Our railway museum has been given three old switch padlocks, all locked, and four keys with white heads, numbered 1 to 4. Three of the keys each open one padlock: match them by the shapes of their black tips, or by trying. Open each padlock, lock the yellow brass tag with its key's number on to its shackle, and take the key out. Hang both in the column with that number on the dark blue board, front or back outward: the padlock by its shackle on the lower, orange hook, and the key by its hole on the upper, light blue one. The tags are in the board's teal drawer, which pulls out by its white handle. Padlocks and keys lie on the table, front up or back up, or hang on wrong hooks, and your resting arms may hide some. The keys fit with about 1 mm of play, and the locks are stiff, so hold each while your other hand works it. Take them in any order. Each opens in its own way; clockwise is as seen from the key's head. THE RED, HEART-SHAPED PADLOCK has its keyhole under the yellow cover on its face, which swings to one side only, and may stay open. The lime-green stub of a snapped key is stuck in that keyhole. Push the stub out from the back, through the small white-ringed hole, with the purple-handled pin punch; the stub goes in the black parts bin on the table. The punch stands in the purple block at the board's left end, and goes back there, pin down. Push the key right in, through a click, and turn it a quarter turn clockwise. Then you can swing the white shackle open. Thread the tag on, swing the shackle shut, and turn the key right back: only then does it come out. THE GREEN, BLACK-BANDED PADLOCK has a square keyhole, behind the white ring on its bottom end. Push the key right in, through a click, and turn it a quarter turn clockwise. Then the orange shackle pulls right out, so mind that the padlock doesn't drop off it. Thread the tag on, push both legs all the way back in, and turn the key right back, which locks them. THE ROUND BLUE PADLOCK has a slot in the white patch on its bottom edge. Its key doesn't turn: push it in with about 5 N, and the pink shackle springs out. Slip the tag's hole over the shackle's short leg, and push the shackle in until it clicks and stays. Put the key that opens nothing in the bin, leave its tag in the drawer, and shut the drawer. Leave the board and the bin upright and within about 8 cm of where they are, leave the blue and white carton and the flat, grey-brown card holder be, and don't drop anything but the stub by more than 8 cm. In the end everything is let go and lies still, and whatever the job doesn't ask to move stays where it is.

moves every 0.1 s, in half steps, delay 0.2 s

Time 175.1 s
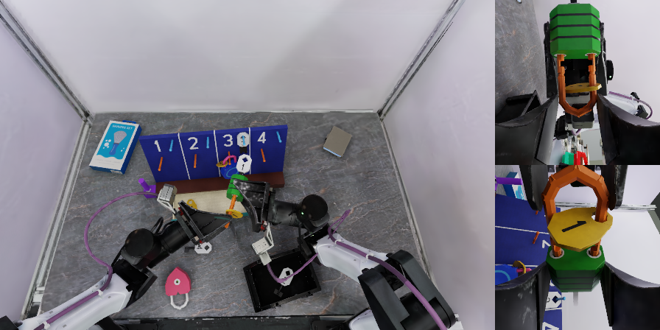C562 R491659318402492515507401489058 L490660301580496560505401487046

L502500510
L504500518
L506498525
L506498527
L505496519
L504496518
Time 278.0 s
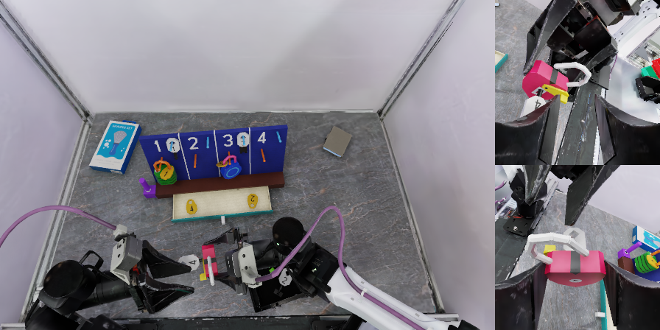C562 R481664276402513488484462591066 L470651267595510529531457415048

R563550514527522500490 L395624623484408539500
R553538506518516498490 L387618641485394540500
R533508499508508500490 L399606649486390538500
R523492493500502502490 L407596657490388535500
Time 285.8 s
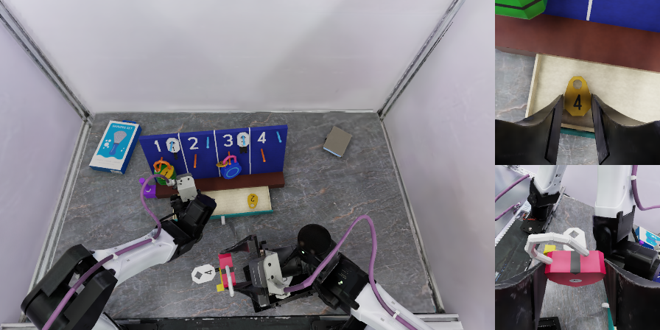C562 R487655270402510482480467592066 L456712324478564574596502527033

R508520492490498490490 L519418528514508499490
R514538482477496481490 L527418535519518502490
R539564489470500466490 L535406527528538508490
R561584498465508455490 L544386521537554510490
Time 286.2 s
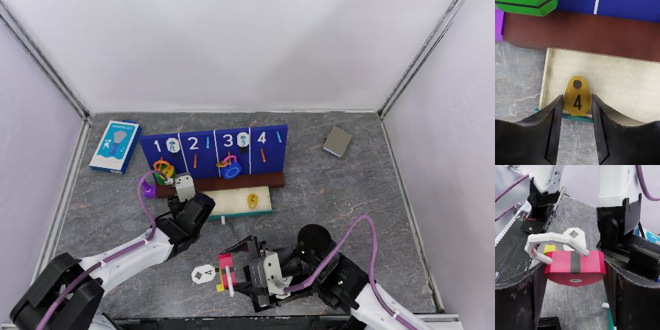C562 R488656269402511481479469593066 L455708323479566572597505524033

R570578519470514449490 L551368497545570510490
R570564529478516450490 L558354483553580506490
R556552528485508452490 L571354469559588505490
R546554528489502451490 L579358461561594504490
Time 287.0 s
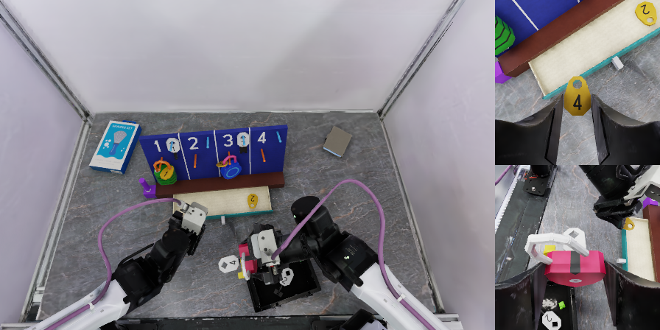C562 R498667278411542485479490597066 L465690303533550580585521452033

R515546505490486467490 L600374434569600494490
R515544501489486472490 L602372433572598492490
R510538498490488476490 L597376441569586486490
R507534496489488480490 L593382448566576483490
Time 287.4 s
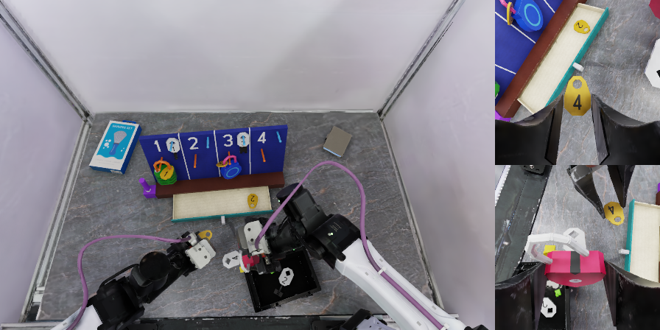C562 R498673282418554479472494596066 L477682289571537560547538420033

R504526493490490484490 L573408469549552482490
R504522493489492486490 L557428487537534483490
R507518486489494488490 L540434503528518481490
R510516483489496488490 L529436512524508480490
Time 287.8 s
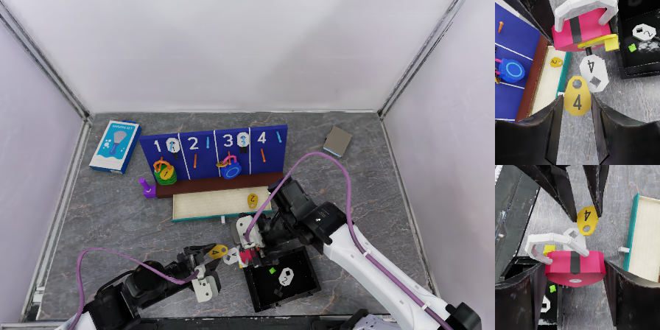C562 R497675285421556477469495595066 L484680282584533543525547415033

R512516479490498490490 L526426515524504478490
R512514479490498490490 L524422517525502476490
R512514481490498490490 L525420519525502476490
R512514481490498490490 L523420519523502476490
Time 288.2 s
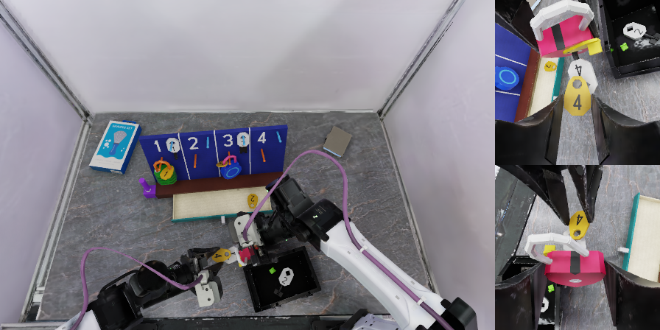C562 R497675285421557476468496595066 L485681281585534540521548415033

R512512481490498490490 L521424520521500477490
R509510486490498494490 L519432518520500479490
R506508490493498496490 L516436517516498480490
R503504497 L513446513512498483490
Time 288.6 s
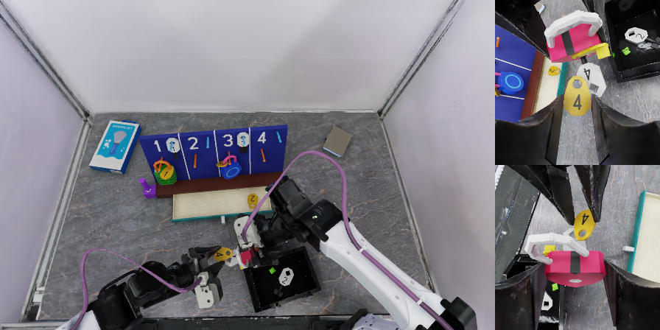C562 R498676283424559473467500595066 L486678282587528541523551417033

L510460510509498488490
L506478507504498493490
R499496502 L501494504
hold
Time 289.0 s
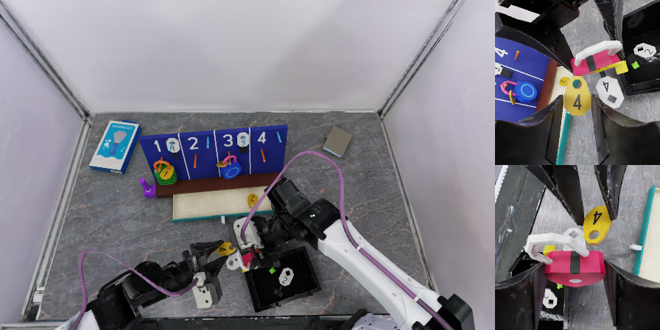C562 R499677282425559472467502594066 L488671284588521542526554420033

L498506500
L498506500
L498506500
L498506500
L498504500
L498504499
L498504499
L498504499
L498504499
L503504497
L509502496499498502490
L516498498
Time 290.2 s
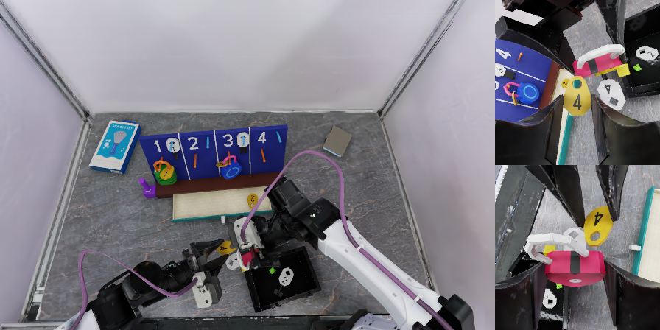C562 R499677282424559472467502594066 L488671284588521543526554420033

L519496502
L515496505
L515494505
L515492505
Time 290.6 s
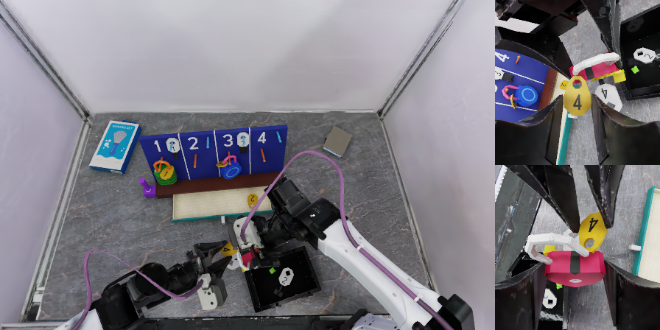C562 R499677282424559472467502594066 L491671283588522542525554420033

L517490504
L513490505
L507490504
L505492503
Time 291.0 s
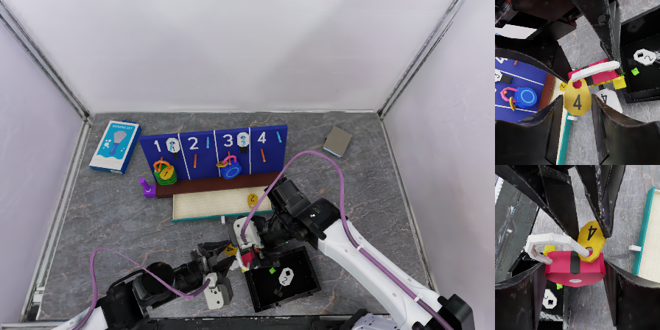C562 R498677282424559472467502594066 L493671283587523543525554420033

L503494503
L503494503
L502494501
L502494501
L502494501
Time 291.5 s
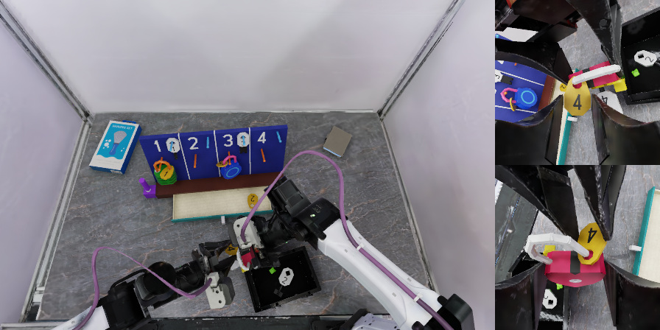C562 R498677282424559472467502594066 L493671284587523543525554420033

L502496501
hold
hold
hold
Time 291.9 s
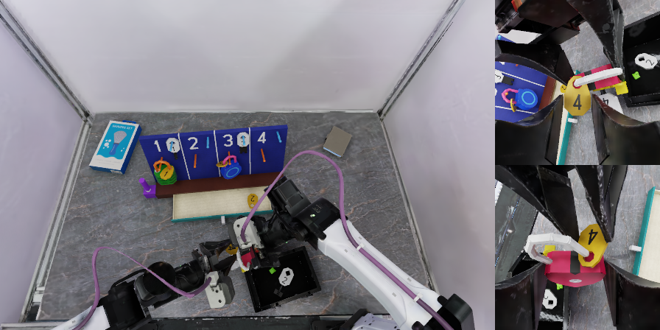C562 R498677282424559472467502594066 L494670284588522543526554420033

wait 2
L498500499
L495498497
L495498497
L497498497
L497498497
L497498497
L497498497
hold
L498504499
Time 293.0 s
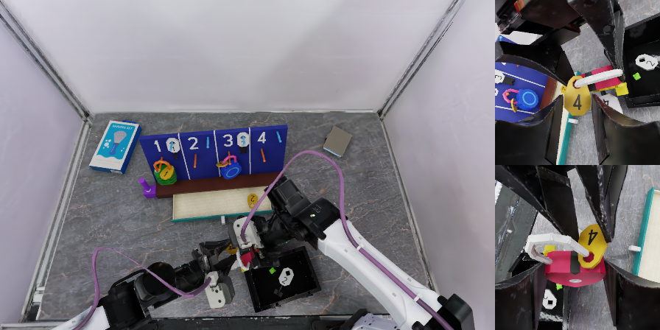C562 R498677282424559472467502594066 L493669284588521544527554420033

L498504500
L500504500
hold
hold
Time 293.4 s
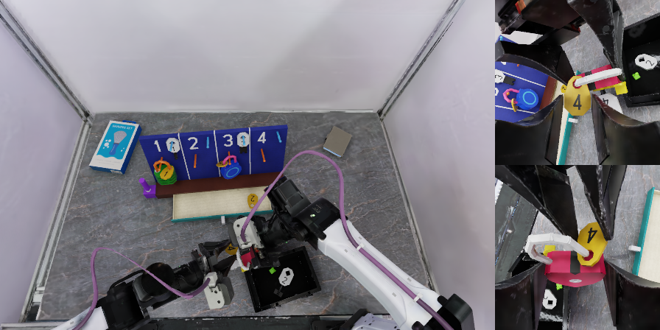C562 R498677282424559472467502594066 L493670284587522543527554420033

hold
L500498500
L500494498
L498486490
L496476482
L496478484
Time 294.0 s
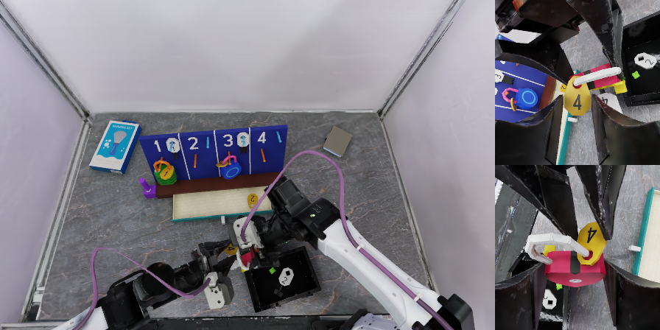C562 R498677282424559472467502594066 L493670283587522543526554420033

L496486491
hold
L498504500
hold
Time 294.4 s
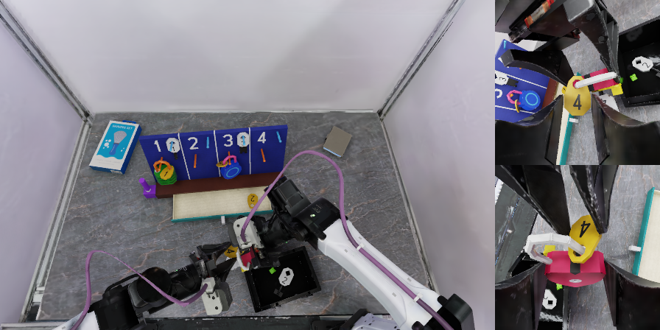C562 R498677282424559472466502594066 L493667281588521543526554420033

hold
hold
hold
L498490492507496503490
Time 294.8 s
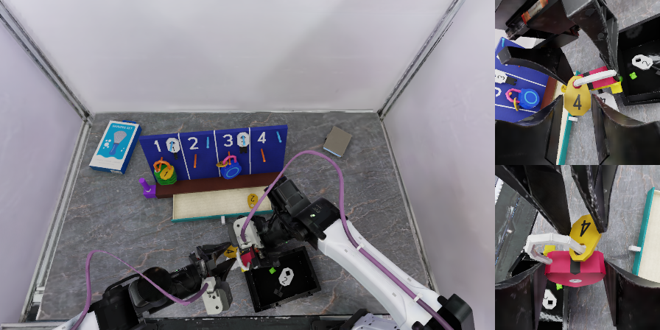C562 R498677282424559472466502594066 L493667281587522543526554420033

L496484484516492507490
L495486495502500501490
L491494514485510495490
L493506524469520491490
L497514523460526489490
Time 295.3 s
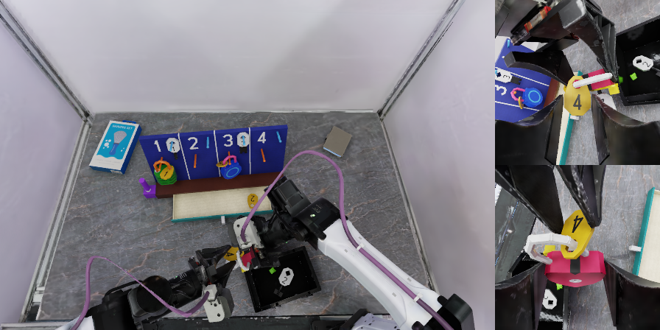C562 R498676283424559472466501594066 L492665281587522544527553420033

R503502495 L507514513458532485490
R506504492 L508516508455534484490
R506504492 L509518504455534484490
R506504492 L510516500457534483490
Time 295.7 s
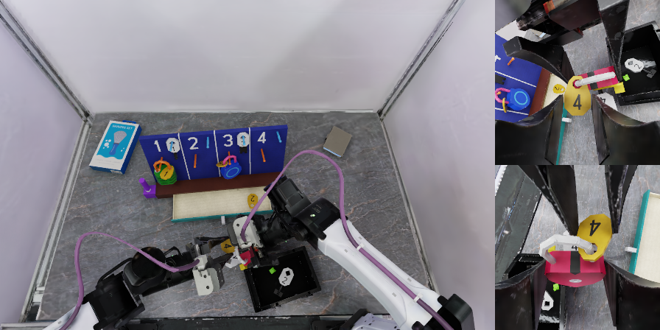C562 R498676283423558473466500594066 L491667286592524530521533408033

R504504493 L509512496466528485490
R505502495 L505506497476522487490
R503502497 L500500502486516491490
L498498509490514492490
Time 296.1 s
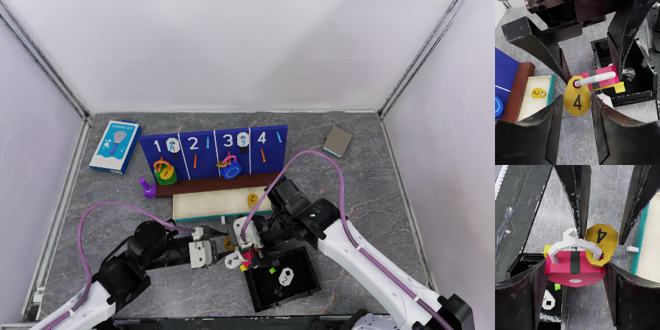C562 R498676282424559472466501594066 L492670287596523518514516402033

L495500515492510494490
L495500513497508495490
L495500513
L494498512
